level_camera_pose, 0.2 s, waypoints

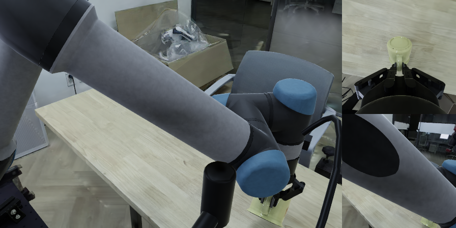R 233 550 490, 2 100 3, 83 0 -56, 15. Camera 689, 0 54 84, 100 0 0
R558637373502600503583500444015

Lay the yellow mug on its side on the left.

R559634373491599489579500439000
